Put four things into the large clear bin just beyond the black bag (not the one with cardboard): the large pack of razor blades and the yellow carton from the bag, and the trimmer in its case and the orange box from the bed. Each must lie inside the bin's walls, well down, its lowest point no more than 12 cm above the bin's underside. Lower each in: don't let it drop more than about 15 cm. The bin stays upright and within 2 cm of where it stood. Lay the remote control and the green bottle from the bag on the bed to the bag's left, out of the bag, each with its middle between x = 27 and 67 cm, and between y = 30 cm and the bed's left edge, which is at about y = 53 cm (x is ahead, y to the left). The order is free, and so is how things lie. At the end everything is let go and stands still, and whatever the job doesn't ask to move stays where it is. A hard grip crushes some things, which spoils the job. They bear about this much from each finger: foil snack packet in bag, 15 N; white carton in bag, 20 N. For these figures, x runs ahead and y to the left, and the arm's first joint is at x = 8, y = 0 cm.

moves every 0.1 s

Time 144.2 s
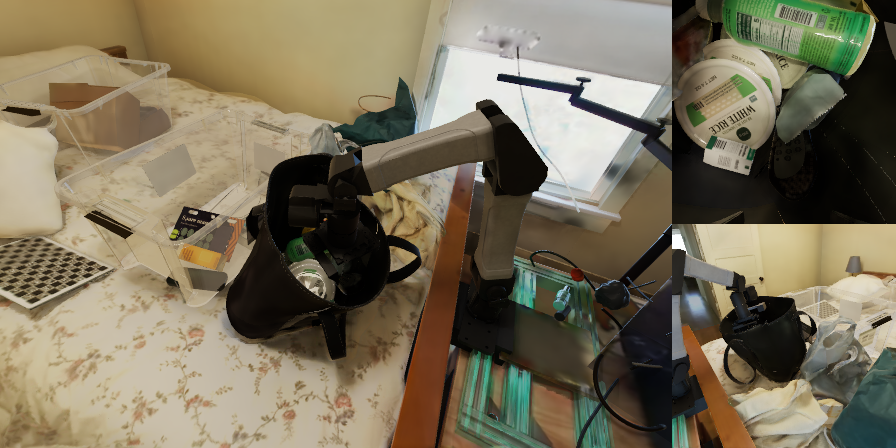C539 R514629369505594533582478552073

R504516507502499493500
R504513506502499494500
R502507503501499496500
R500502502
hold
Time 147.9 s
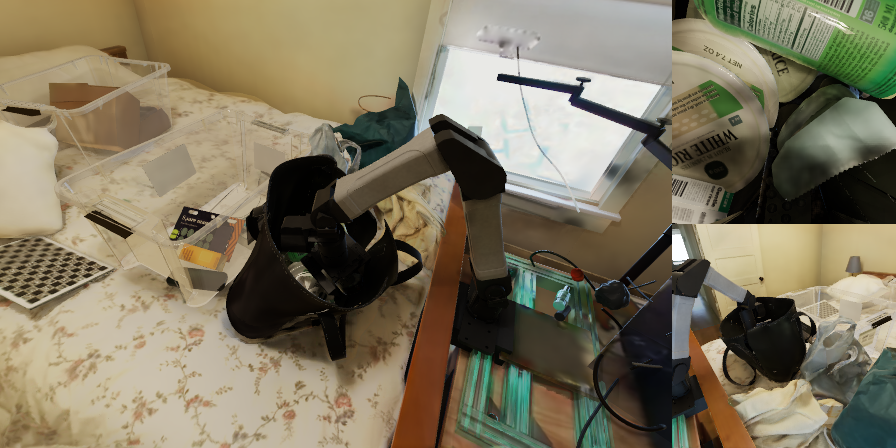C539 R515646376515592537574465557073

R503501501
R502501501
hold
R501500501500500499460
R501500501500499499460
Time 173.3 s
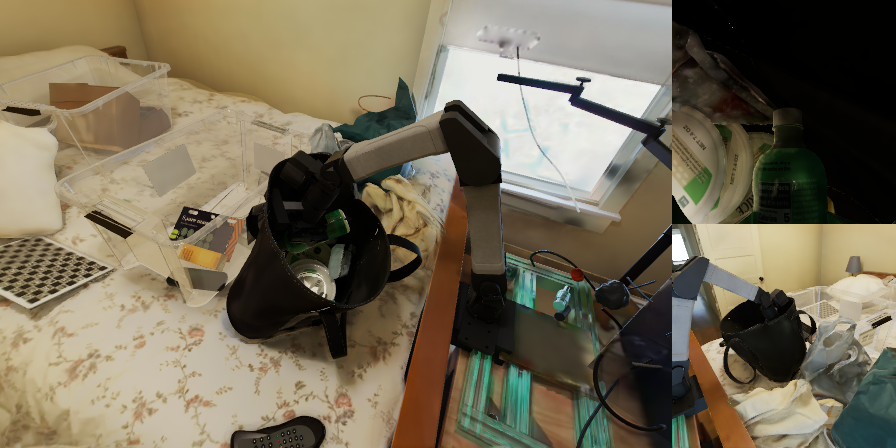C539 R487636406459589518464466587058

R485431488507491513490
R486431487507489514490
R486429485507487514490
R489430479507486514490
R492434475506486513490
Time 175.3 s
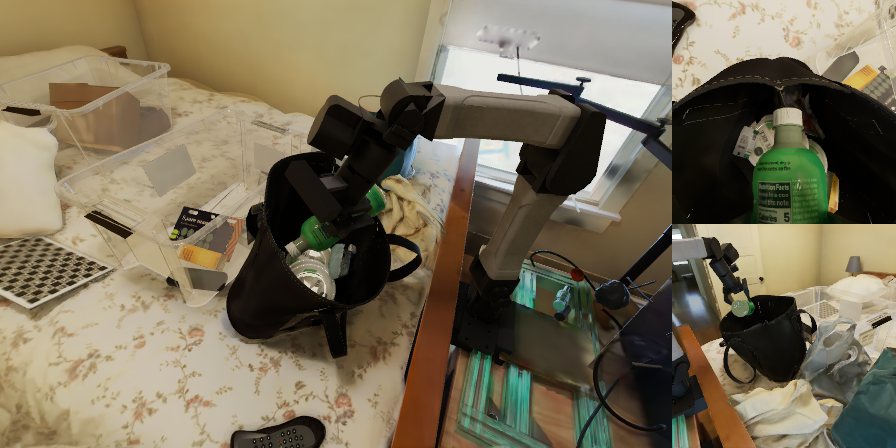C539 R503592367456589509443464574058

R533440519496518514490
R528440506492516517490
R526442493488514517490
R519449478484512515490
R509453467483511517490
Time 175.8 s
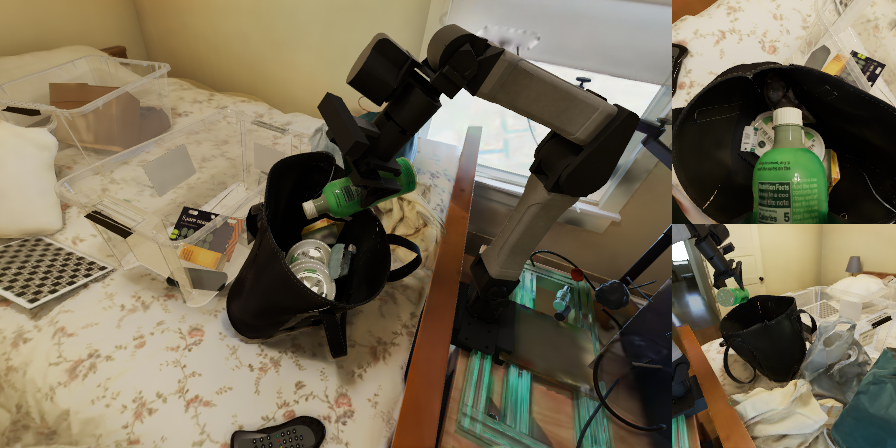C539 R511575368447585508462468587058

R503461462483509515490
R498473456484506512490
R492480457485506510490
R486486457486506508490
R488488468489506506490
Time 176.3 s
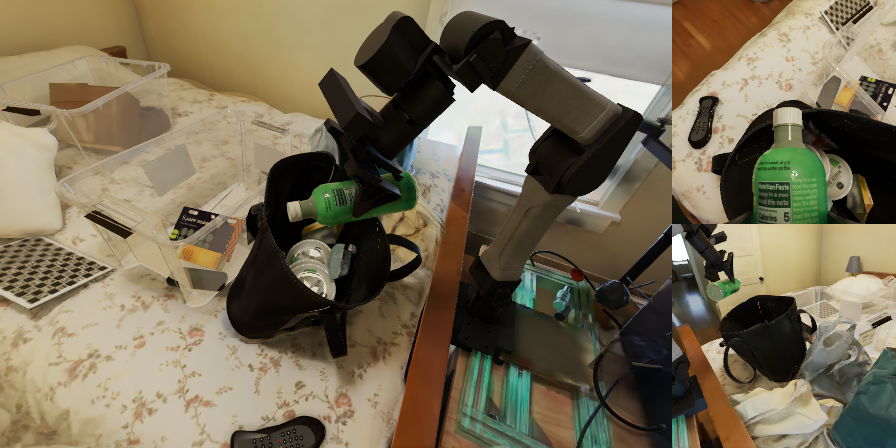C539 R506571352440580497469480593058

R489491469490506506490
R489490467491506506490
R486489461490505507490
R491490470492505505490
R489491471492505505490
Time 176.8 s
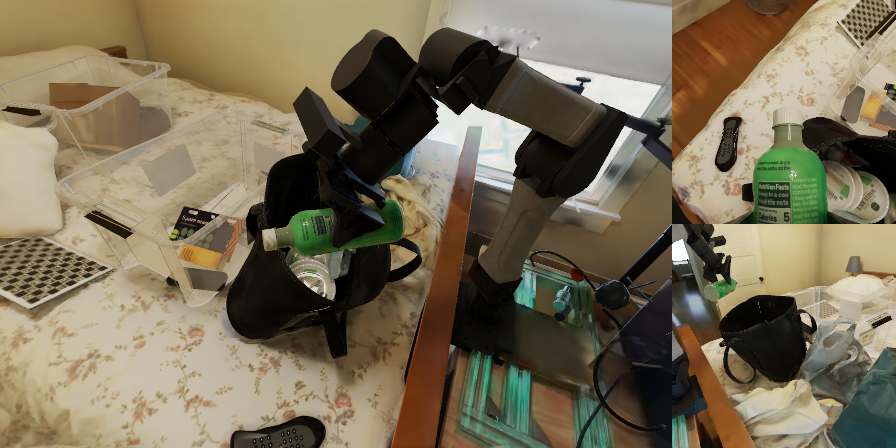C539 R500574338439579491472489595058

R488491470492505506490
R484490464491505507490
R489490471493504506490
R489493472493504505490
R486493471493504506490
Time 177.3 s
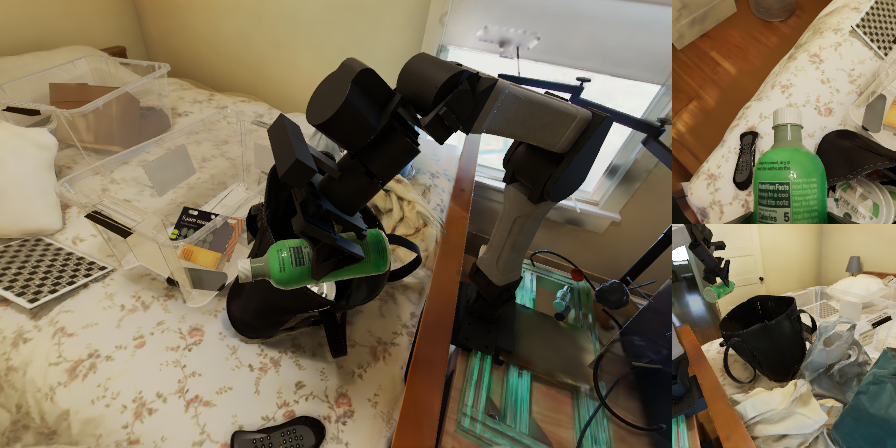C539 R493578326438577488474494596058

R482494466492504506490
R488493472493504505490
R487496474493503505490
R485496474493503506490
R481500471494503506490
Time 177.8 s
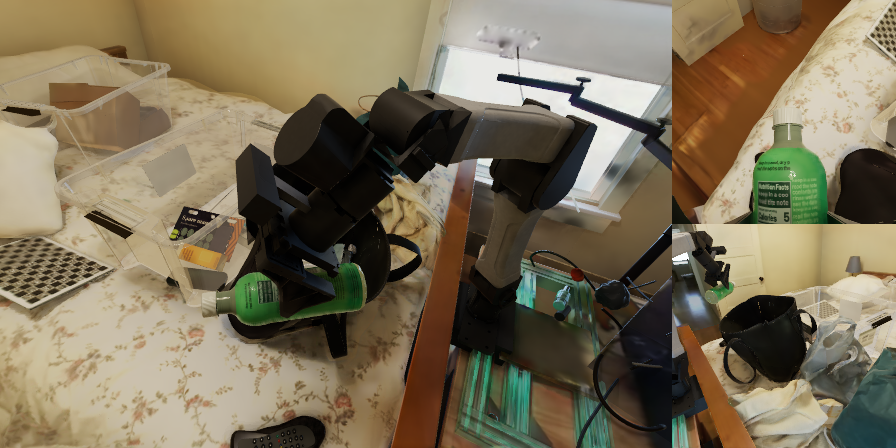C539 R484583315435574484475500597057

R488501477495503503490
R488507480496502502490
R484507483495502503490
R481510483495501504490
R489510487497501501490
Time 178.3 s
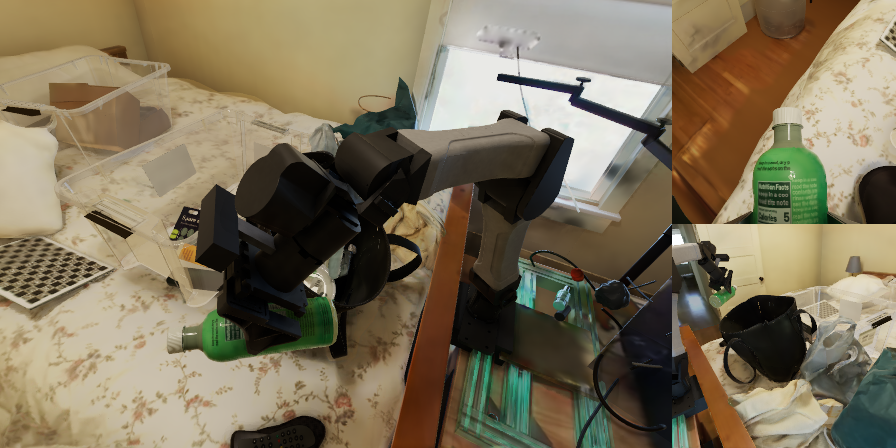C539 R475592308434573482476502597057

R489517493
R486521498
R481523500498499500490
R488519503
R485519506
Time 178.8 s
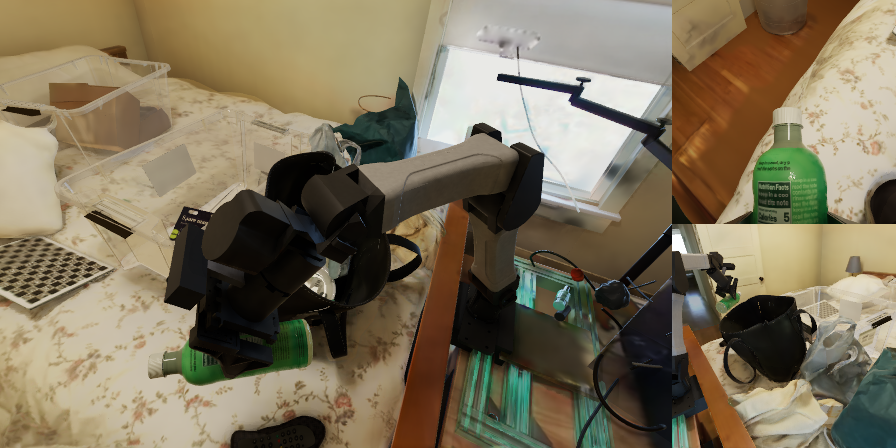C539 R468602306435574482476502597057

R479517506499499501490
R473517505499498503490
R480510503499498502490
R481509504499498502490
R476505504499497503490
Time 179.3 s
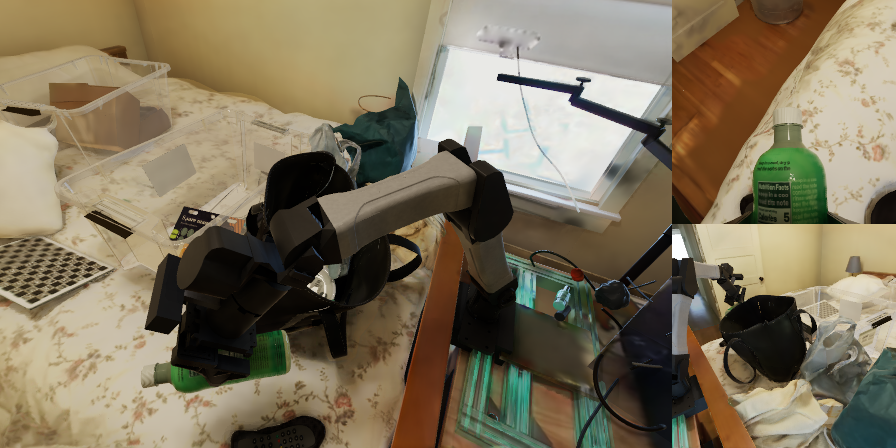C539 R459618310438577484476500597057

R470504504498497505490
R475496503498498505490
R477498503498498505490
R476500502498498505490
R472504501498498505490
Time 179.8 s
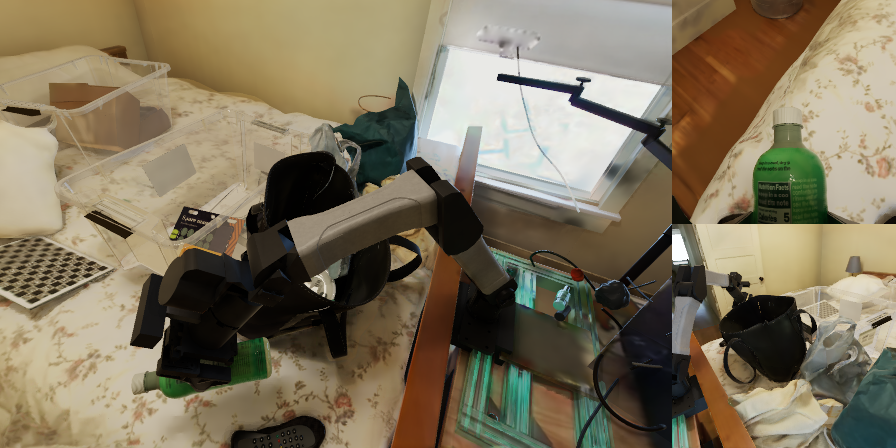C539 R451630313439578484474499597057

R478499501498498504490
R485505502499498502490
R489508501499498502490
R488511499499499502490
R491503498
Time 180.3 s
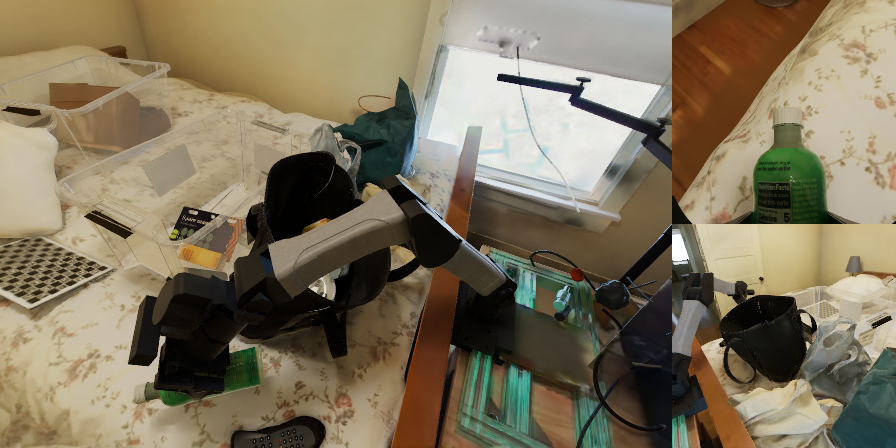C539 R447643315442580486473498596057

R496507499499499500490
R497506499499499501490
R498505499498499501490
R501507500499500500490
R504505501
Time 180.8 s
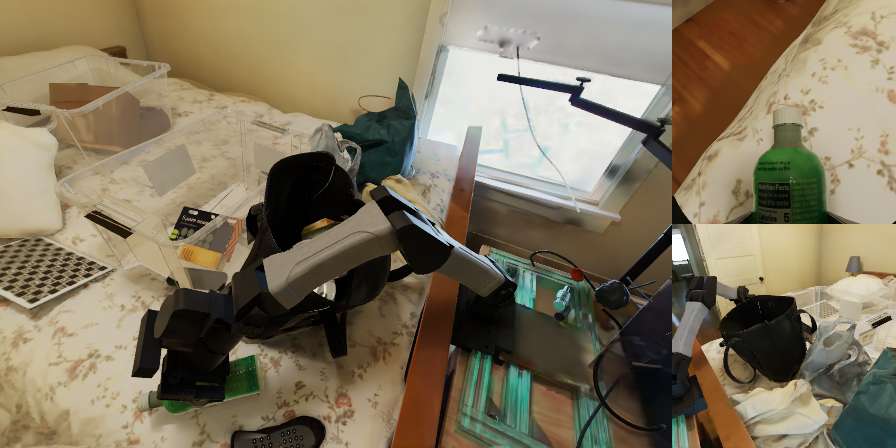C539 R446650315443581485473498596057

R506507501
R506507501499500498490
R505505501
R504504501
R504503500
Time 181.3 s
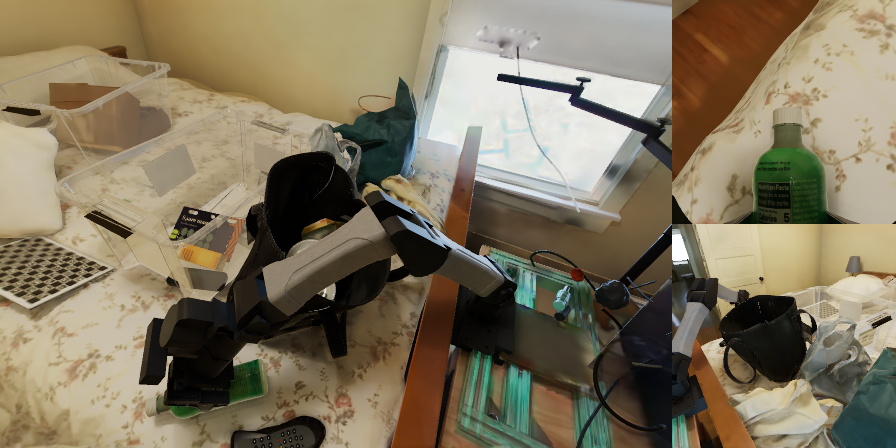C539 R448655316444582486473498596057

R504502500499500499490
R504502500
R504502500
R503499500
R503496500
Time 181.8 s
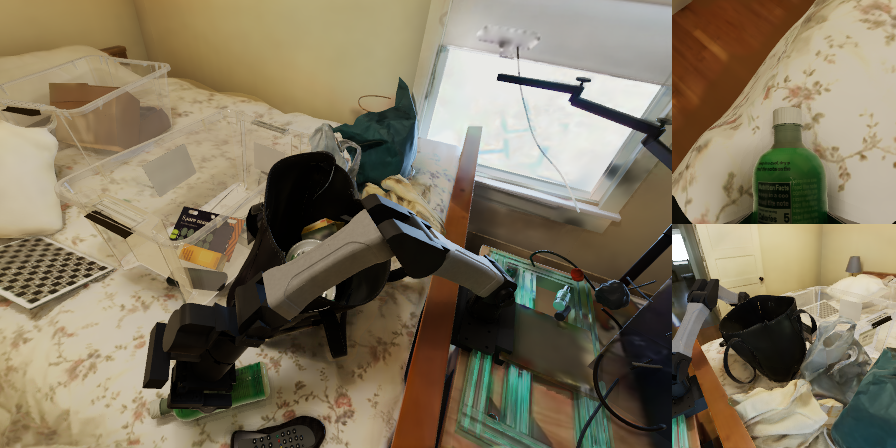C539 R448658316445582486473498596057

R502495500
R502494499
R502494500
R502494500
R502495500
R502495500
R502495500
R502495500
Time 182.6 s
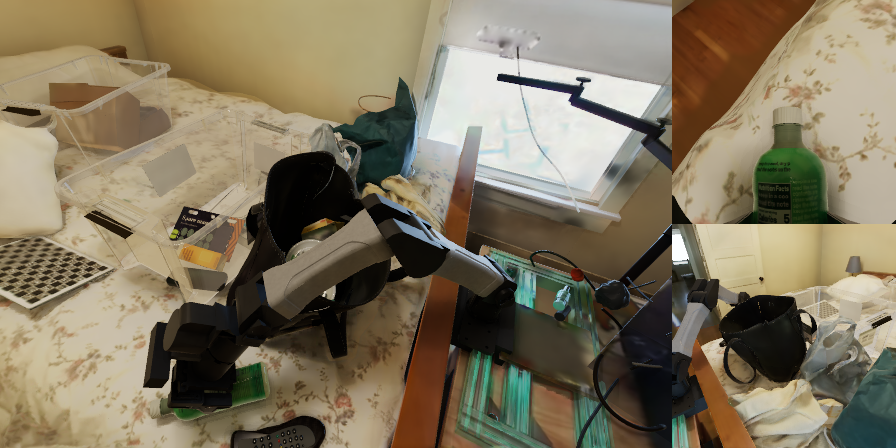C539 R448658316445582485472499596057

R502494499
R501494499
R501494499
R501494500500500500517
R501494499500500500517
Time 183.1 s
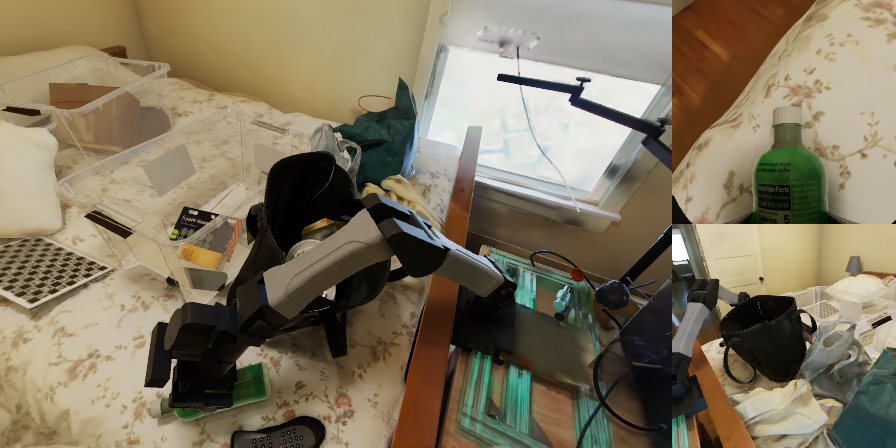C539 R449657316445582485472499596066

R500494499500500500517
R499498498
R501505499
R501508499
R498497498500500500500
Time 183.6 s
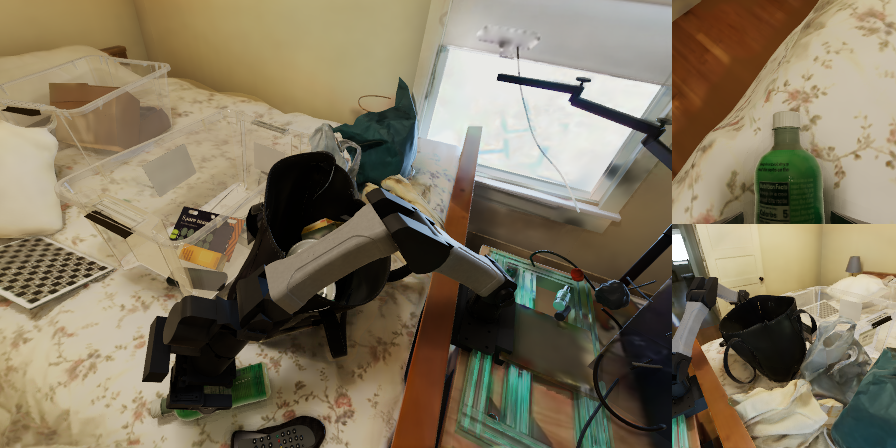C539 R449655316445582485473499596074

R497487498500500501500
R493474497499500503500
R487459495498500506500
R488444495498500507500
R492434496498500507500
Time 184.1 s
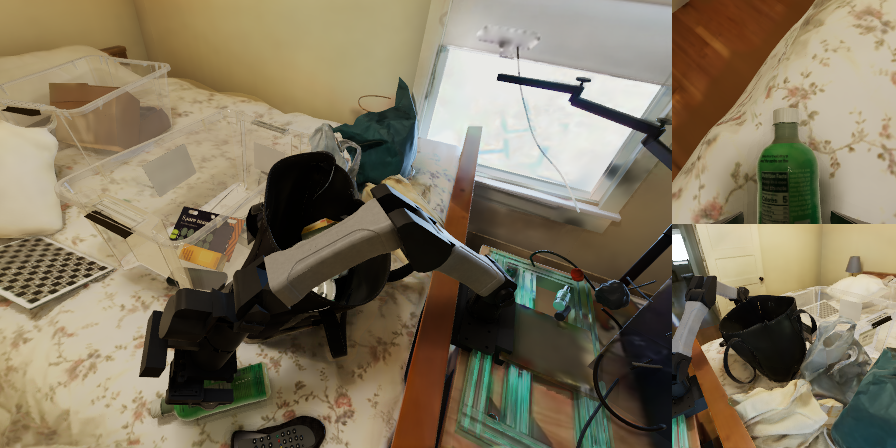C539 R450648317448584486472499596074

R507429495498501507500
R521428494498501507500
R533431494498501505500
R541438492500501503500
R542446492500502502500
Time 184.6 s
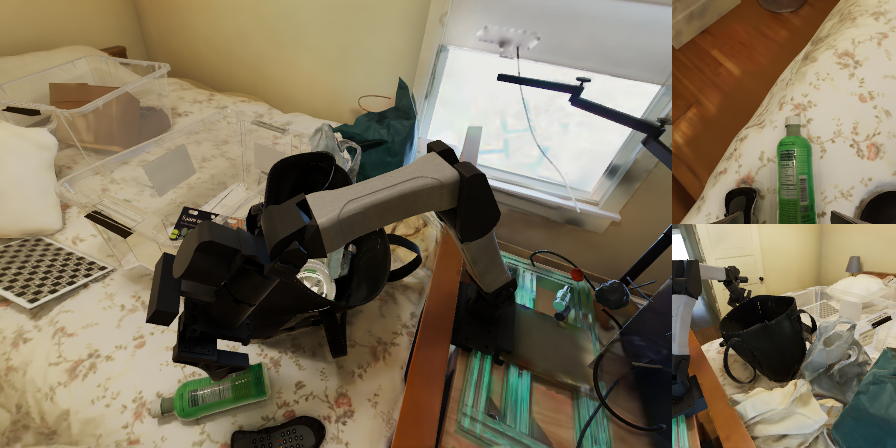C539 R460618315442579483472500596074

R542451496501503501500
R536449501501504502500
R531444505501505503500
R530445513501507504500
R529442519500508505500
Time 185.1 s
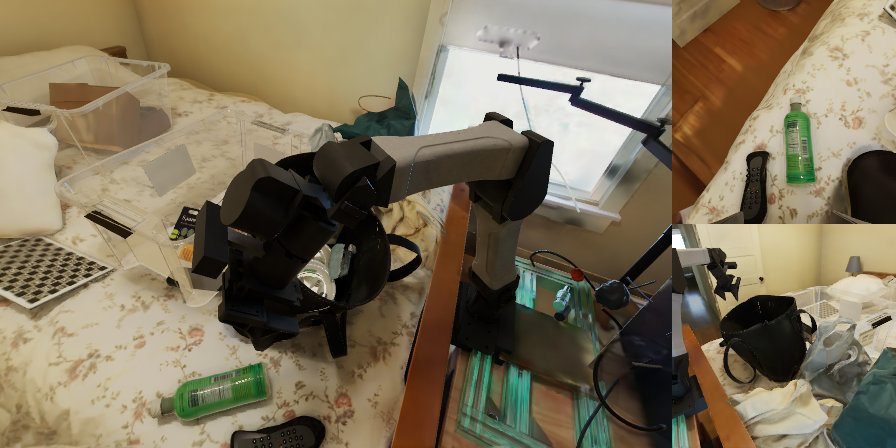C539 R478598317443581486475500597074

R529443530500509505500
R528445539500510506500
R521461543500510505500
R515477546501510502500
R515491544502509499500
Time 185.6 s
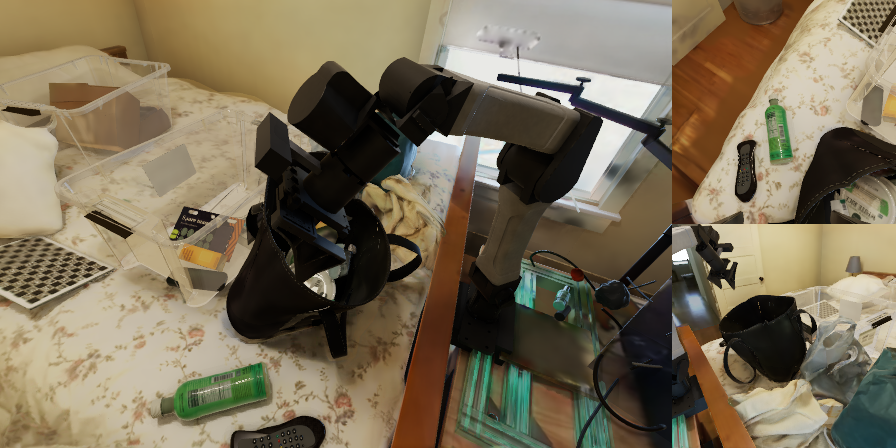C539 R490579332438578491486501599074

R511504530503505497500
R508508531503504498500
R506507536502505499500
R505505545502506501500
R502502533501504502500
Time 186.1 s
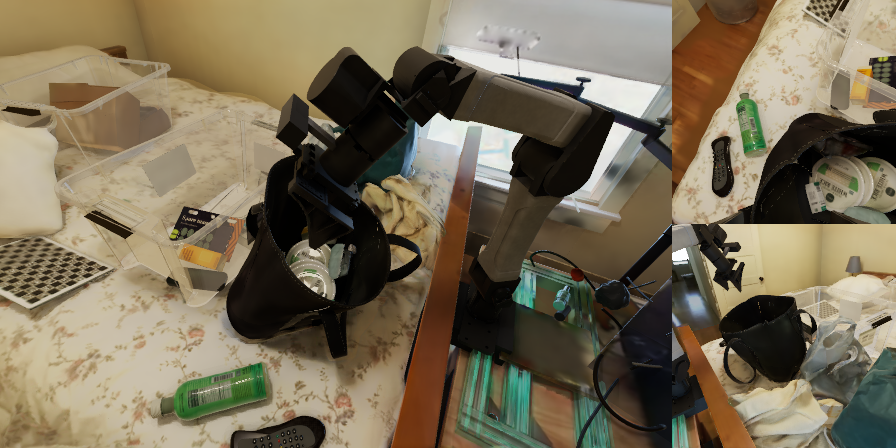C539 R494579347437578499497499600074

R502506531501502501500
R501512532501502500500
R502517540502503499500
R502515531502502498500
R501517529503501497500
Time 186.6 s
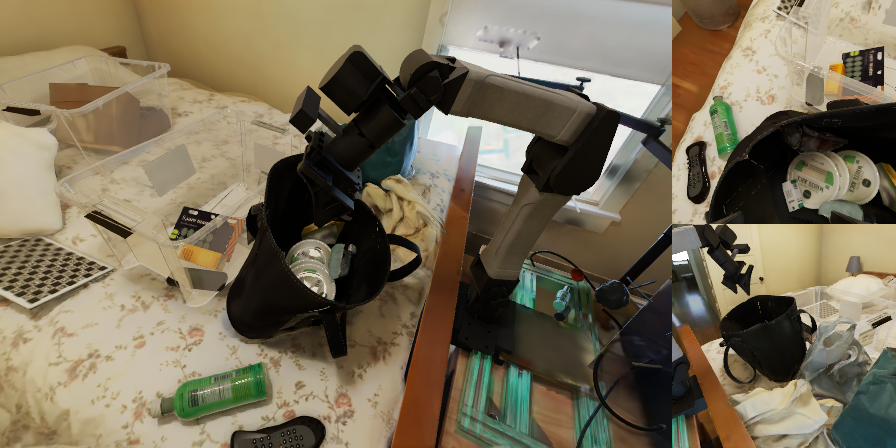C539 R495581361437577503504499600074

R499521530504500497500
R499526538505501496500
R499522529504500496500
R498525527506498494500
R495530527508497492500
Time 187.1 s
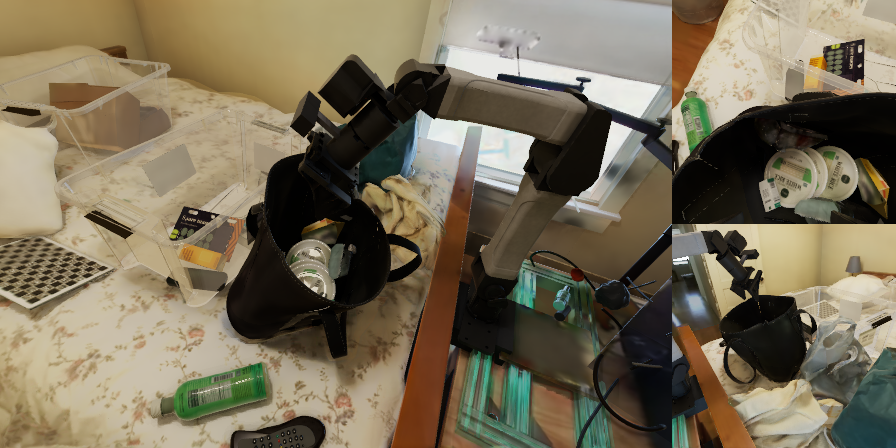C539 R496586373438578509507494600074

R494538533509497489500
R494537528508498489500
R494540530511497488500
R494541534515495487500
R495537534516496488500
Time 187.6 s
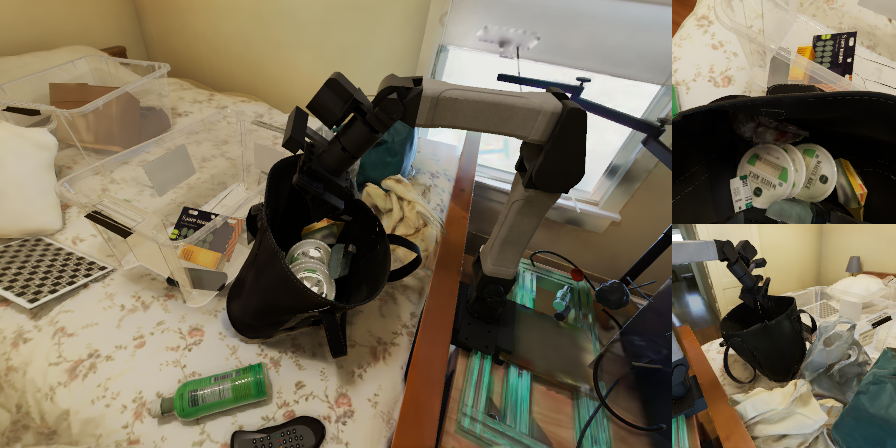C539 R494595382444581515502484599074

R499541538518495486500
R501543540518493486500
R502541538517493487500
R507544538514494486500
R510546537512495486500
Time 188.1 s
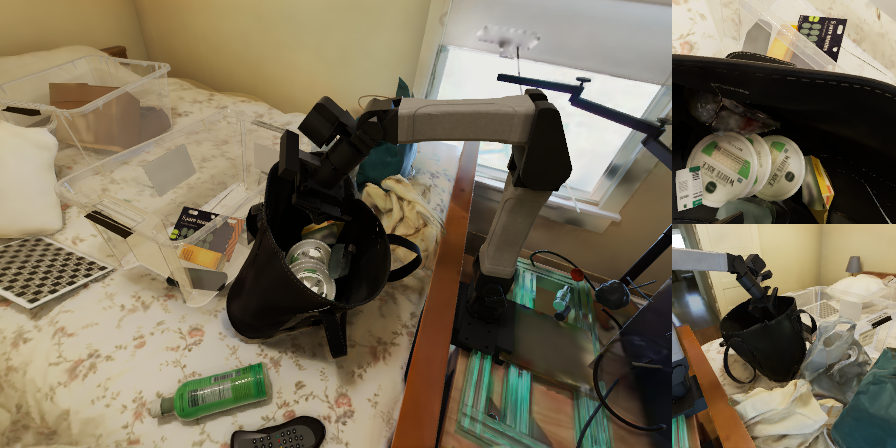C539 R493605394449582526493467594074

R511548538510496486500
R510540528507497487500
R510541527504499487500
R509541527503501489500
R509541527502502489500
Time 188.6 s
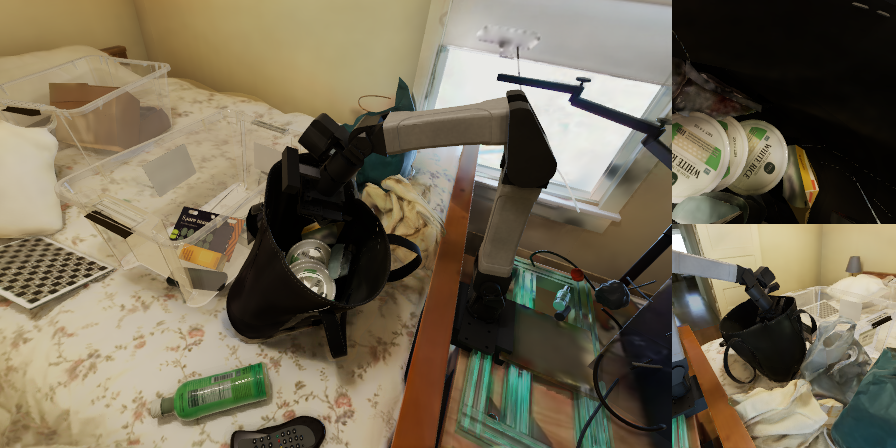C539 R496615405456585530489462592074

R511540525501502489500
R509535522500501491500
R509530521500501492500
R508527515500500493500
R505527512499499494500
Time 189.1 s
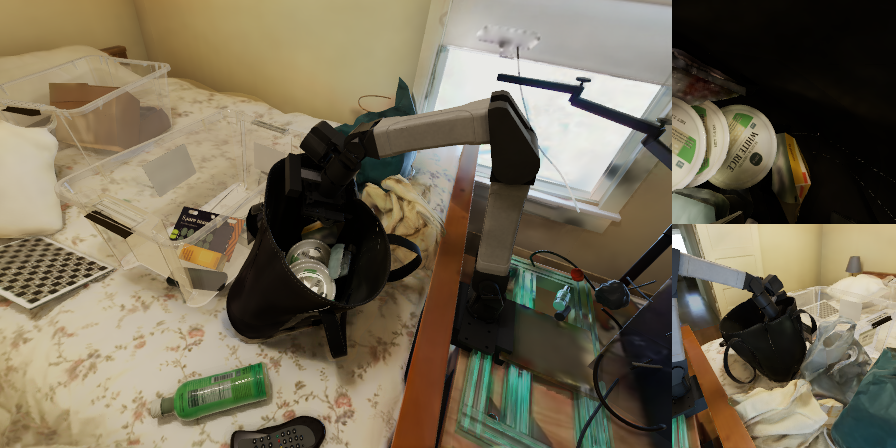C539 R498621412461586532490461592074

R502527509499499494500
R502528509499499494500
R502528509499499494500
R502526509499499495500
R503527509499499495500
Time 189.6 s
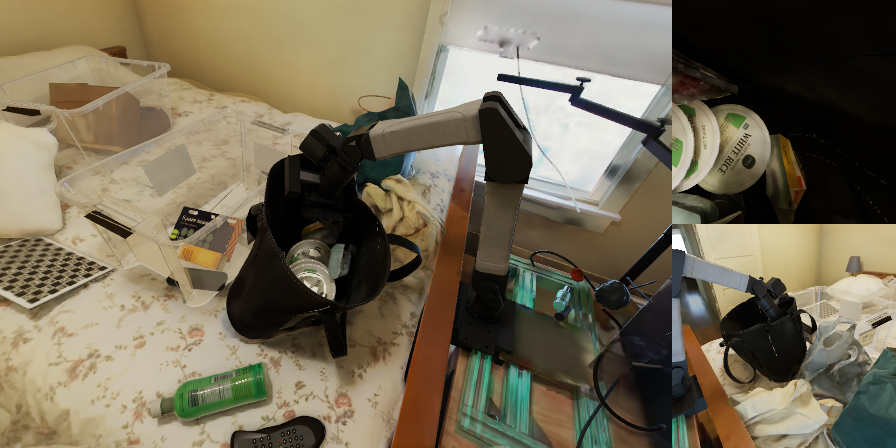C539 R498624415461586533490460591074

R503526507498499495500
R504525504498499494500
R504524503498499495500
R504522502498499495500
R504522502499499495500
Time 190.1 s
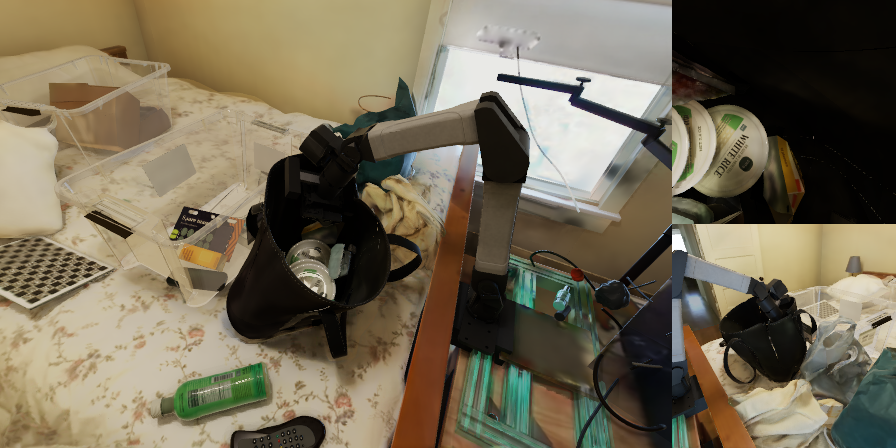C539 R497625416461586533490461591074

R505521502499500495500
R505519501499500495500
R504511501499500497500
R501503502
hold
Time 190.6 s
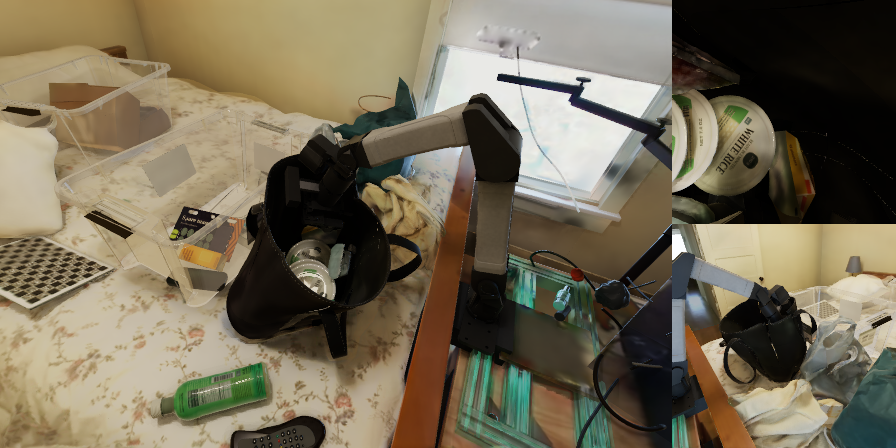C539 R499630416465588531488463592074

hold
hold
hold
R498504506500501500476
R496509512500502499476
R496514517500503499490
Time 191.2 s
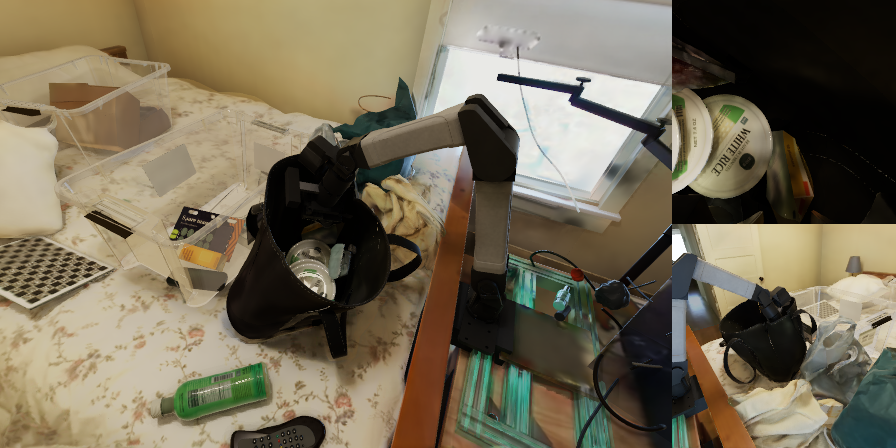C539 R499633418466589531488463592047

R494515520501503499509
R492504516
R492503512
R491502511502500503500
R492505510
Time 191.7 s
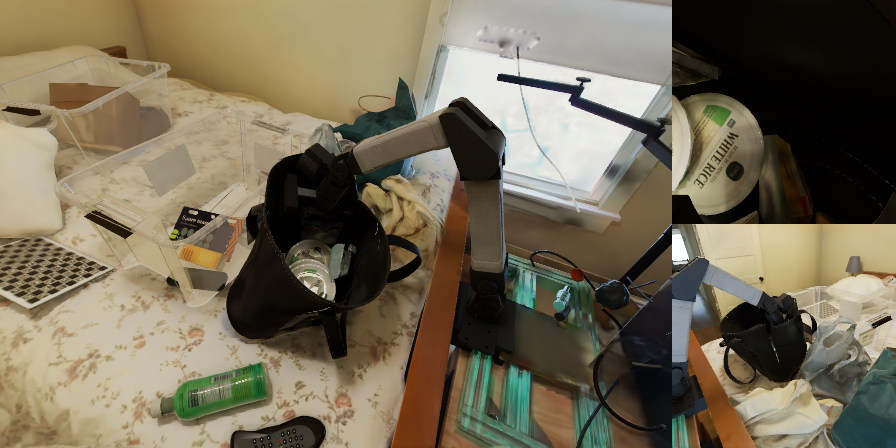C539 R498639422467589532490463592049

R496505507
R498506505
R499507505
R500509505
R501511504
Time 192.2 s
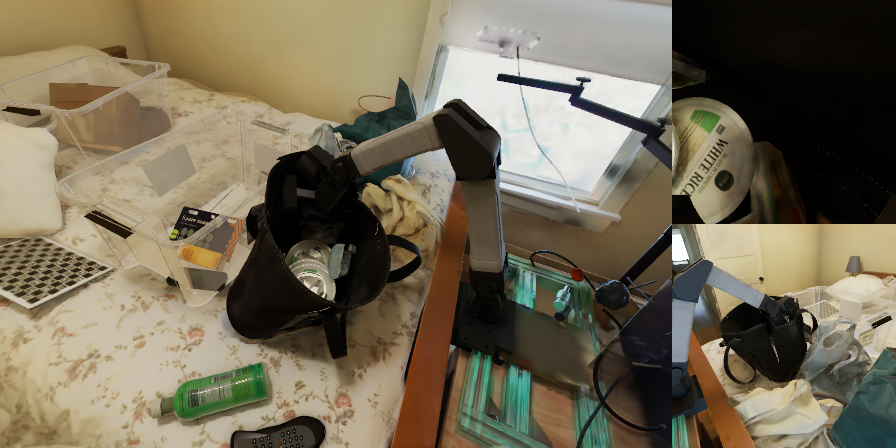C539 R497641424465588533490461592049

R502512503
R503512503
R504509502
R504507502
R504505502
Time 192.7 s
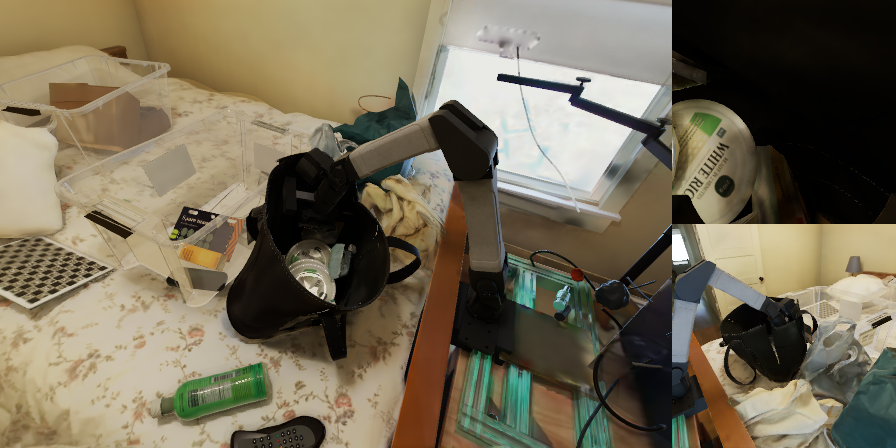C539 R496642424465588532490462592049

R504505502
R504505502
R504505502
R504505502
R504504502
R504503502
R504502502
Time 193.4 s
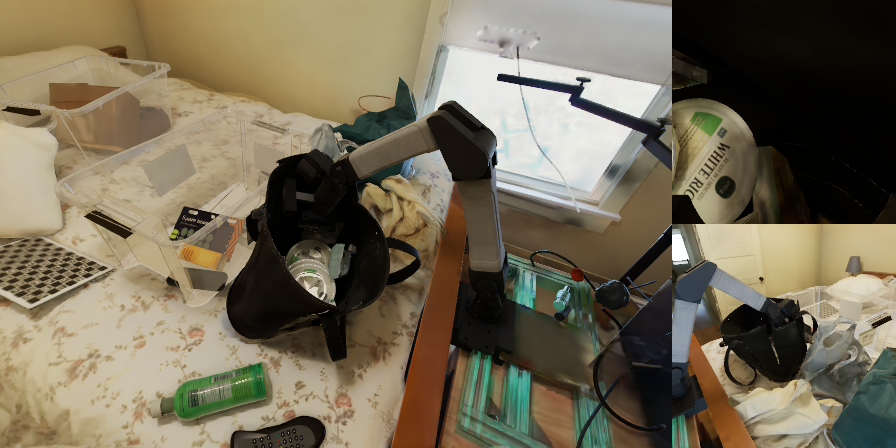C539 R496643424465588532489463592049

R504501502
R503501502
R503501502
R503500502
R503500502
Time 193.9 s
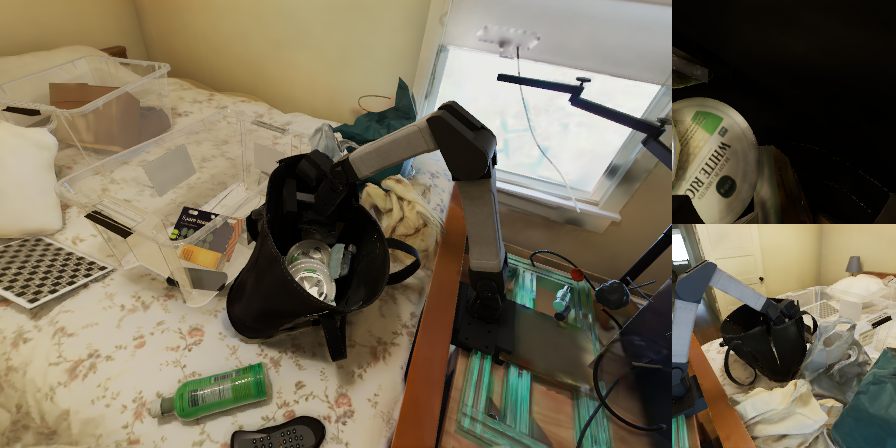C539 R496644424465588531489463592049

R502500502
R502500502
R502500502
R502500502
R502500502
R501500501
hold
R501500501500501499460
R501499501500501499460
R498499498499499500465
R497499497499499501477
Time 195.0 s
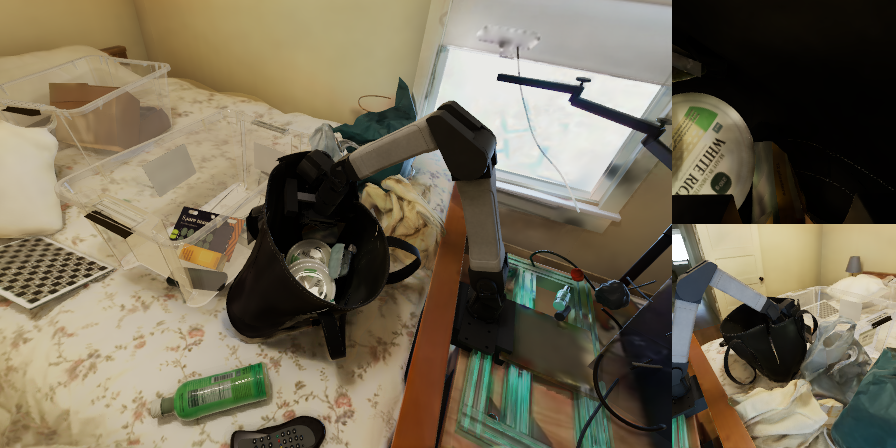C539 R497644426467588533490462592024

R497499497499499501477
R497499497499499501477
R497500497
R497500497
R497499497
R497499497
R497500497
R497499498
R497499497
R497499497
R497499498
R497499498
R497499497
R497499497
R497499498
R495491498
R492482499500499503490
R489474499501499504490
R486465501503499506481
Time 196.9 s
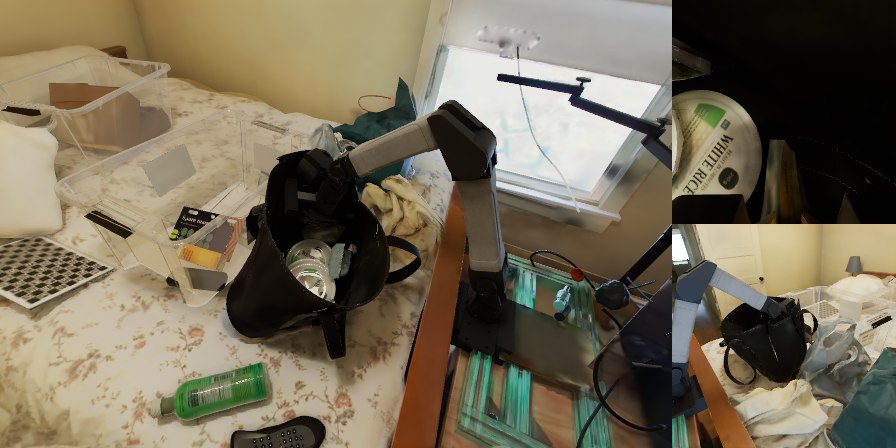C539 R498643424469590530489465593017

R484457500505499507483
R481449499507499509484
R481451491508498509484
R482453483508497510484
R481452474508496511490
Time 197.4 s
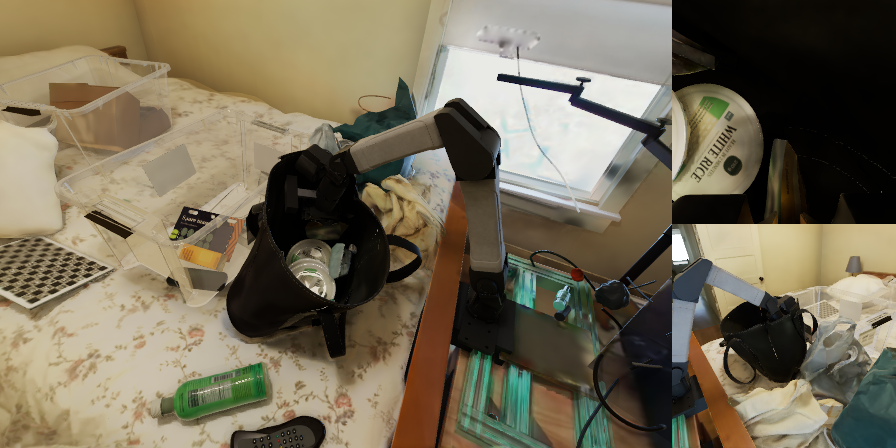C539 R500638423472590533490463592016

R482454466506495511490
R483450459505493514490
R483445456504491516490
R478431457503490521490
R472421459502490525490
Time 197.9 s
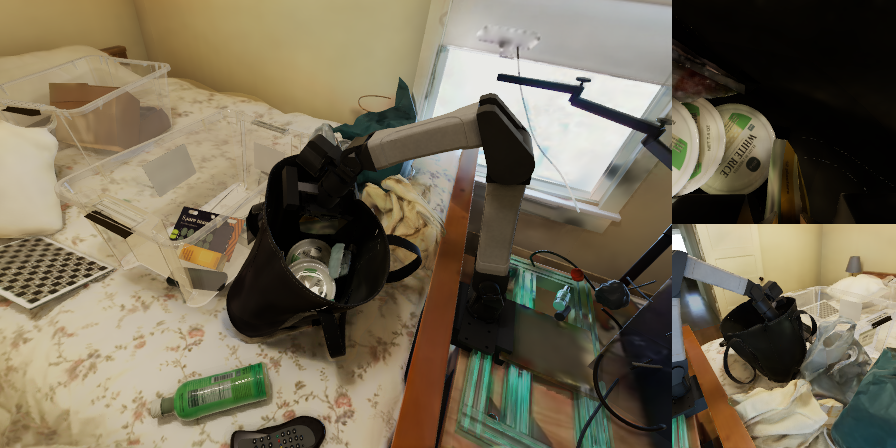C539 R497624411460584537488455588016

R477438468501492520490
R478437466498496519490
R477432462496499518490
R476436467497499519490
R480421468494503523490
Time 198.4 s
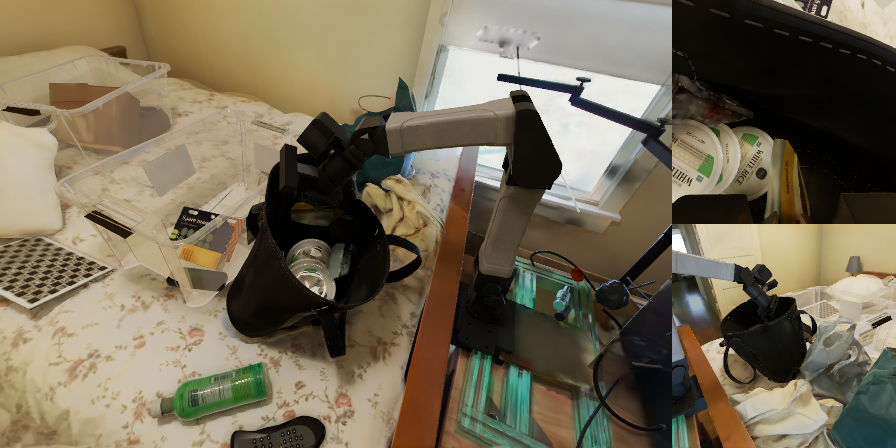C539 R494610403453580536493456589016

R493414467490507521490
R492426472492506520490
R492423475491506525490
R501425477487506525490
R499423479485506528490
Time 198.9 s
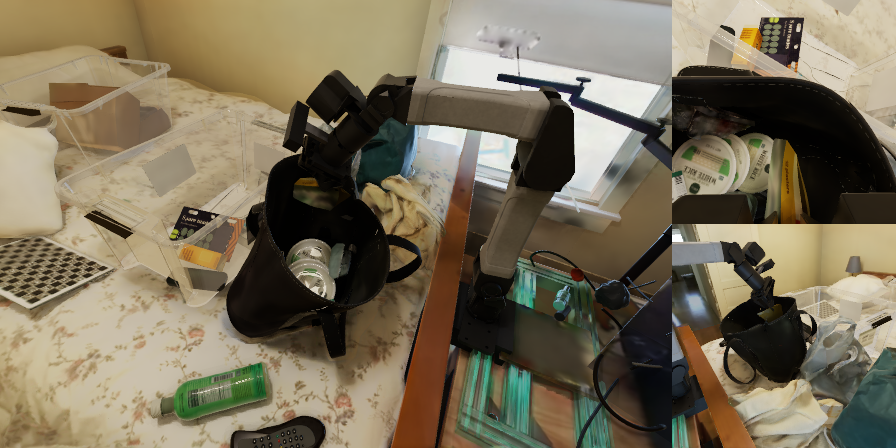C539 R497592399449578535511465593016

R491418481485505533490
R477427484486503532490
R466440485487501529490
R459451486488499525490
R453460488490497522490
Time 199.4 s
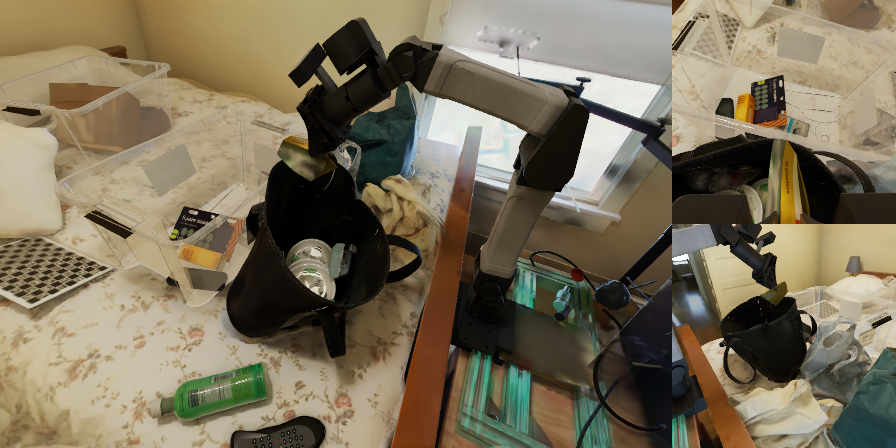C539 R488574401432565535530481594016

R452465490491496520490
R452463490492496520490
R464463488494496517490
R464465489496495517490
R459467491497495517490
